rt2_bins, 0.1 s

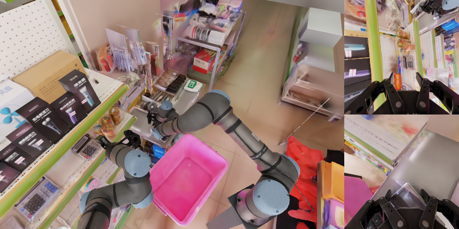R 752 -71 22, 11 35 -93, 95 -31 -1, 88. L 467 228 495, 72 38 -58, -51 -27 -82, 71. Camera 16 107 1186, 56 -26 -79, -42 -91 0

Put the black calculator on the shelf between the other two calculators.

0 128 123 128 128 128 128 1 127 127 131 128 128 127 52
